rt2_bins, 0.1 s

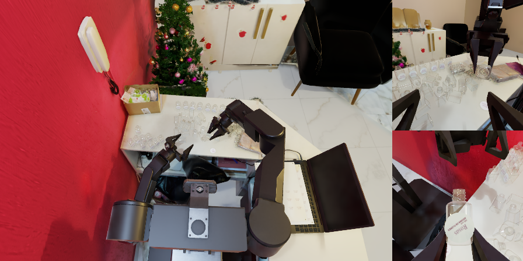R 472 -47 129, -50 68 -54, 81 59 -1, 27. L 430 73 149, 76 -65 -4, -65 -76 3, 82. Camera -93 6 1211, 48 1 -88, 4 -100 1

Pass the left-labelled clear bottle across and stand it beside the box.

0 128 128 128 128 128 128 195 127 122 128 127 126 121 63
